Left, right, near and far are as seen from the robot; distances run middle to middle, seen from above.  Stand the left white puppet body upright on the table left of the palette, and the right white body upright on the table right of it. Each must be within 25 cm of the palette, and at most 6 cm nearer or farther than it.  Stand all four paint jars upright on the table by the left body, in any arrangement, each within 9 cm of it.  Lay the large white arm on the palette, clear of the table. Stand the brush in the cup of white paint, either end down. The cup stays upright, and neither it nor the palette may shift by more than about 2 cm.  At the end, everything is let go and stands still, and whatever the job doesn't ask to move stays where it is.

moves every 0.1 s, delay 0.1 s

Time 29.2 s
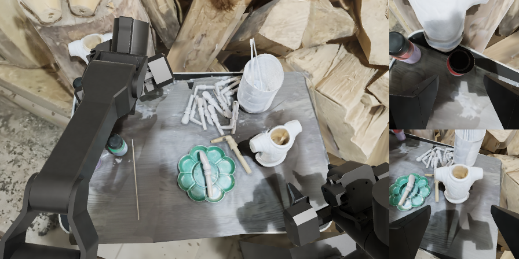C571 R549633275472570565592500540077 L462657331478588542589500545056

L495512514
L495512510
L498507505
L499503502
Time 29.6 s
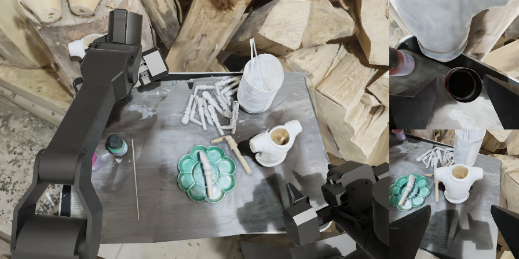C571 R549633275472570565592500540077 L461662335479589540589500546056

hold
hold
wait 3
L500499500500499500460
L500499500500499500460
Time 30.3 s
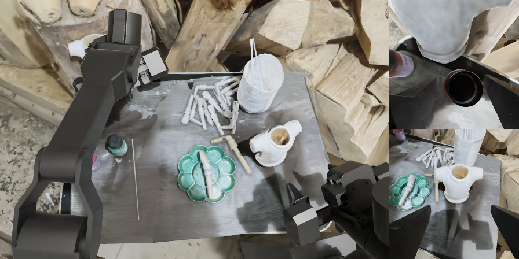C571 R549633275472570565592500540077 L461661335479589540589500546036

L500500500500500500460
L500501500500500500469
L500501499500500500469
L500501499500500500469
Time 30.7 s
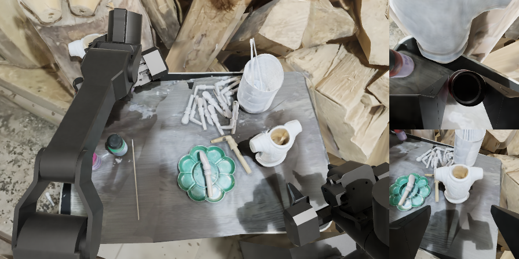C571 R549633275472570565592500540077 L461661335479589541589500546031

L500489499
L500478498
L501465485500503500490
L502459472501506500490
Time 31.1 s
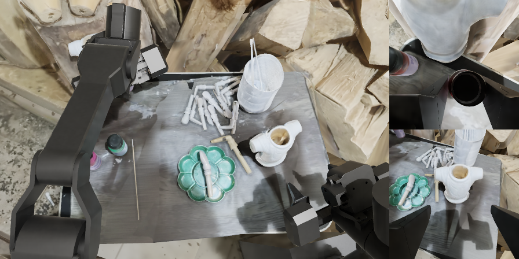C571 R549633275472570565592500540077 L461654333479589540589500546031

L503468455500509500490
L504477446500511500490
L504484441500513500490
L505487441500513500490
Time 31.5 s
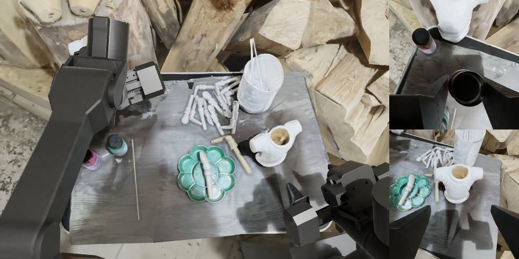C571 R549633275472570565592500540077 L462643313485589543595500532031

L504487440500513500490
L504488439500513501490
L504486439500513501490
L504487439500514500490
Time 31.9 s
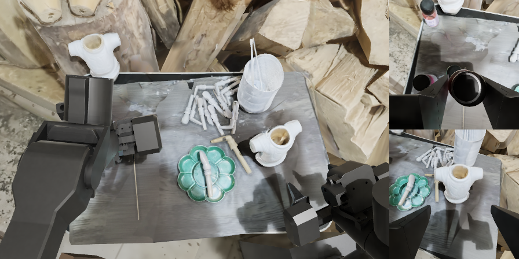C571 R549633275472570565592500540077 L463637288492589544599501515031

L504492441500514500490
L504497442500514500490
L503515454500511500490
L503529465500509500490
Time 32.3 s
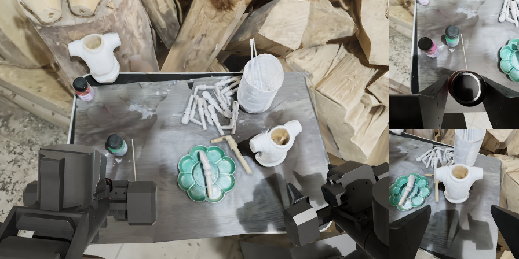C571 R549633275472570565592500540077 L464637265501589545600501496031

L502545482500505500490
L501552493
L500544499
L501532500
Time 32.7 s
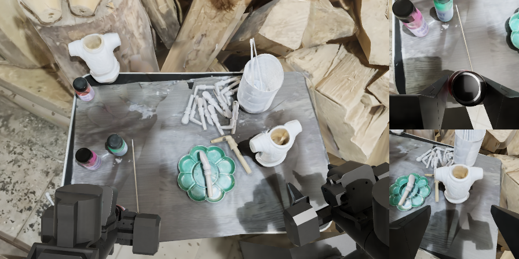C571 R549633275472570565592500540077 L464657261503589545600501492031

L500522501
L500517501
L500509500
L500503500
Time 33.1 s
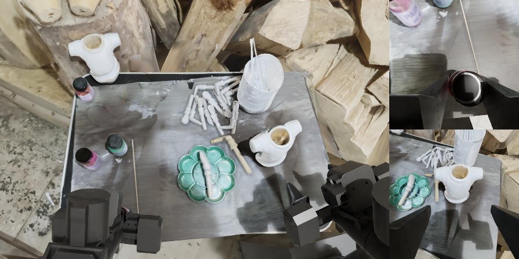C571 R549633275472570565592500540077 L464661261503589546600501492031

L500502498
L501502499
hold
L500502499
L500502498
L500502498
L500502498499501500516
L500502498499501500516
L500502499499500500516
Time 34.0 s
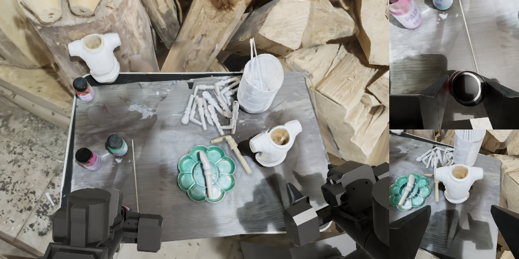C571 R549633275472570565592500540077 L464662261503589545600501491047

hold
hold
hold
hold
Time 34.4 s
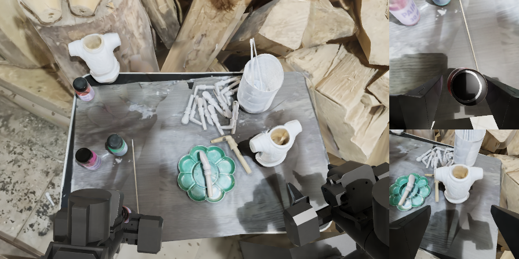C571 R549633275472570565592500540077 L464662261503589545600501491047

hold
L500490498
L500481496
L500464494
L499454492
L495444498501499500500
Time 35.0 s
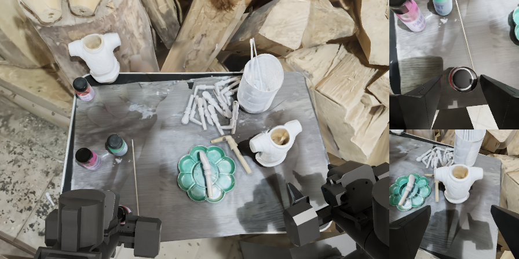C571 R549633275472570565592500540077 L464647259503589545600501492047

L492441505501498500500
L485451523502496500500
L478463537502495500500
L473476550503496500500
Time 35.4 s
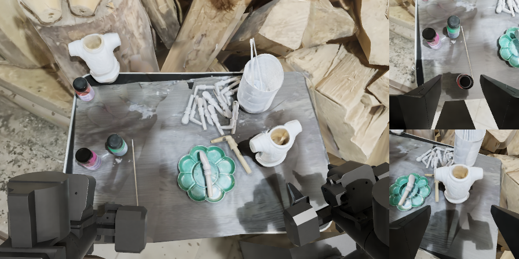C571 R549633275472570566592500540077 L457629270500588547600501498047

L472483555503498499500
L471488557503499500500
L471487557504500500500
L473492557504501500500
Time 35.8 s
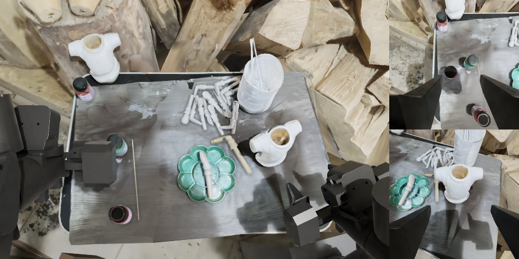C571 R549633275472570566592500540077 L445624293500586551600501499047

L473496557504502500500
L479515549503502501500
L484532542502502501500
L492548529
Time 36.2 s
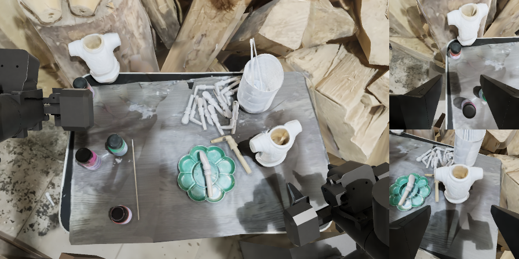C571 R549633275472570566592500540077 L438630310500584554600502497047

L497555518
L499545510
L500532507
L500514503
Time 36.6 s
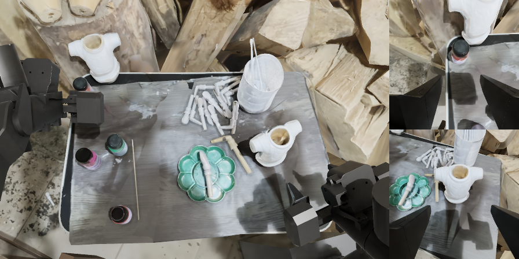C571 R549633275472570566592500540077 L437647315500584554600502496047

L500505501
hold
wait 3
L502508511498500500508
L503517522495500500508
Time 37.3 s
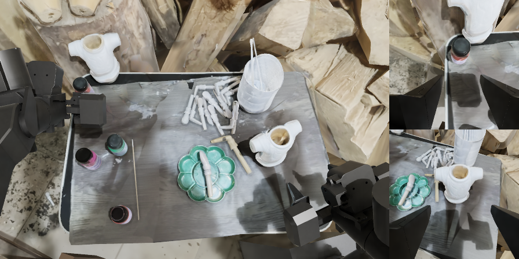C571 R549633275472570566592500540077 L437649317501584554600502496049

L503524530493501500506
L502527533493500500500
L502522525496500500500
L501517517
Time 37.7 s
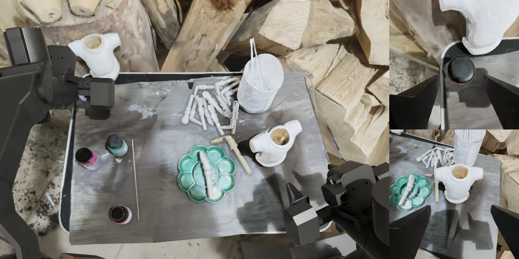C571 R549633275472570566592500540077 L439659328501589546600502496055

L500509507
L500503502
hold
hold
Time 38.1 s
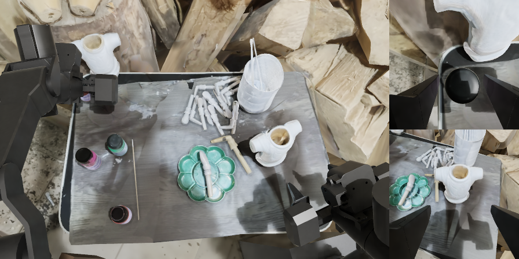C571 R549633275472570566592500540077 L439662330501589546600502496055

L500500500499500500460
L500500500499500500460
L500500500500500500460
L500500500500500500468
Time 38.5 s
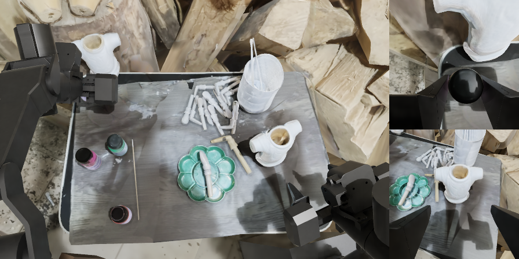C571 R549633275472570566592500540077 L439661330501589546600502495032

L500501500500500500468
L500500500500500500468
L499496488
L498492476
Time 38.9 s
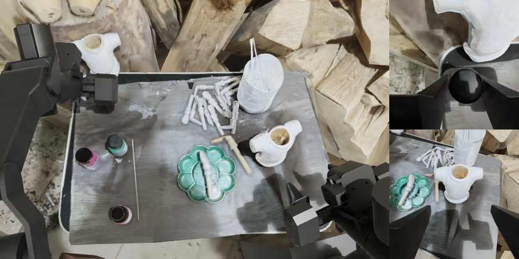C571 R549633275472570566592500540077 L439661327501589545600502496031

L498479466
L500467462
L500462454500499500490
L501465447499497500490
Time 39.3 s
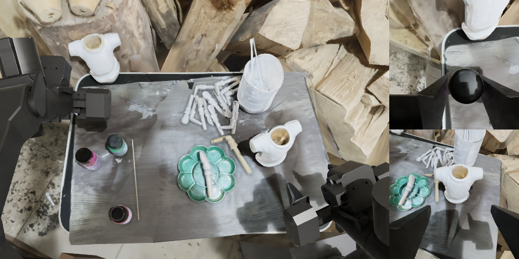C571 R549633275472570566592500540077 L438650314500589545600502496031

L502468442499496500490
L502470442500496500490
L502477444500495500490
L501482445500495500490
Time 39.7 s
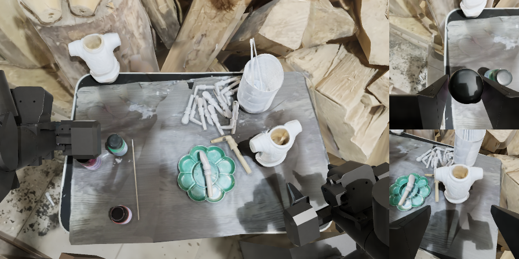C571 R549633275472570566592500540077 L439637288497589545600502503031

L501503459500496500490
L500521472500497500490
L500542490
L499553501
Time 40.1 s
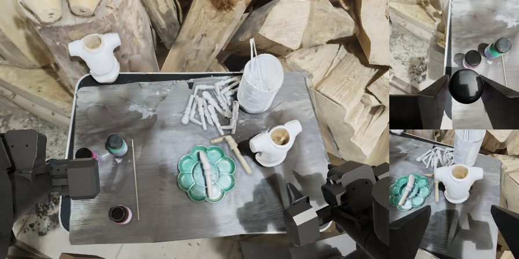C571 R549633275472570566592500540077 L439647278496590544600502507031

L500547505
L500534504
L499522503
L500518503
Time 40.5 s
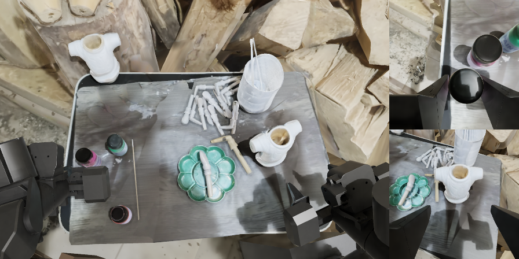C571 R549633275472570566592500540077 L439660280496589544600501506031

L499509502
L500503501
hold
hold
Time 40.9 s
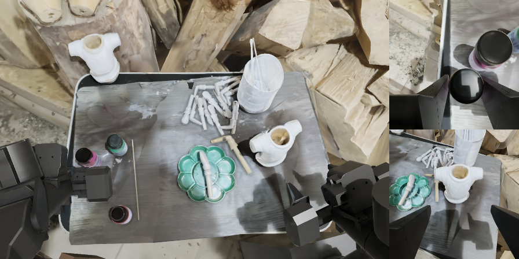C571 R549633275472570566592500540077 L439662280496589545600502506031

L500501499500499500516
L500501499500499500516
L500501499500500500515
hold
hold
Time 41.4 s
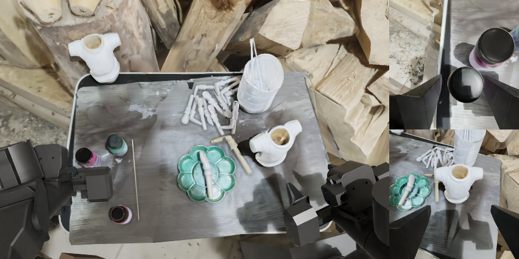C571 R549633275472570566592500540077 L439662280495589545600502507046

hold
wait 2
L500491498
L501482496
L501468495
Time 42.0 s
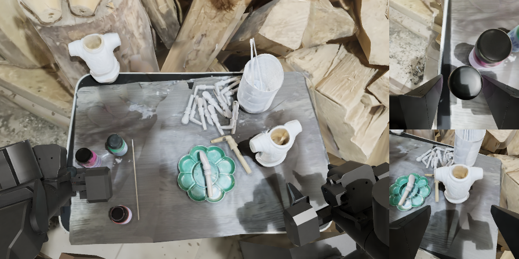C571 R549633275472570566592500540077 L439657279495589545600502507046

L502458495
L505455506503499501500
L508459516504499502500
L511470534507498502500
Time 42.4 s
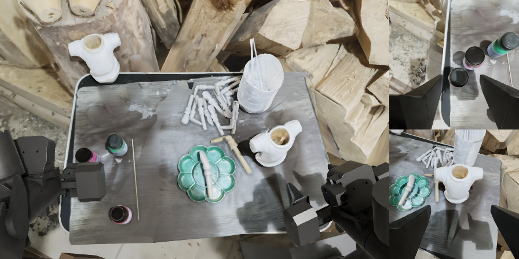C571 R549633275472570566592500540077 L441641283494587549600503508046

L513479546508497502500
L515488555509496502500
L515492559510494502500
L515494560511493501500
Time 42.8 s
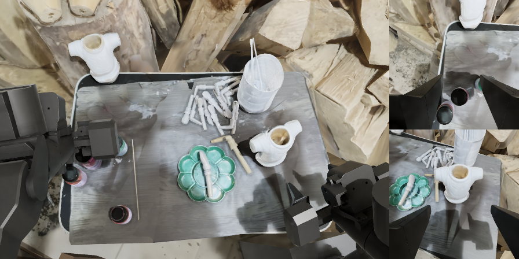C571 R549633275472570566592500540077 L447636305488580559599504515046

L515494560511493500500
L512499556511493499500
L511504553510493499500
L506511536506495499500
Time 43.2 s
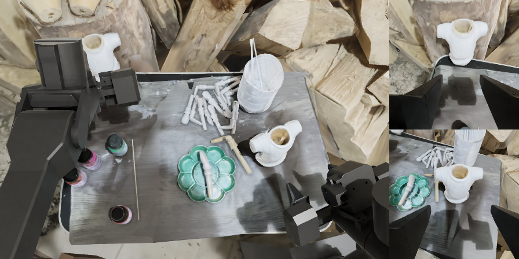C571 R549633275472570566592500540077 L453637327483571568597500525046

L501516521503498500500
L499511509
L500504502
hold
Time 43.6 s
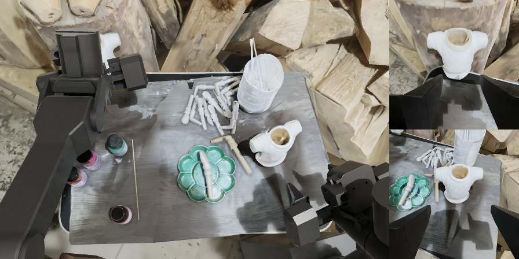C571 R549633275472570566592500540077 L453641330482570569597500525046

hold
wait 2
L498507507500500500539
L496515513500500500539
L493524522500500500526
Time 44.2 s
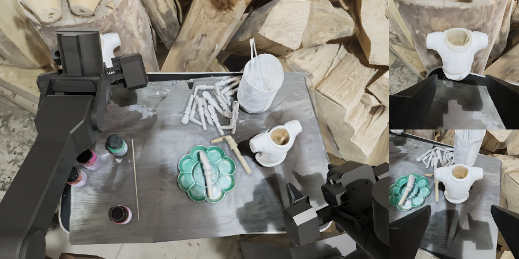C571 R549633275472570566592500540077 L452645334482570569597500526084

L493530528
L493526526
L495521520
L496514515
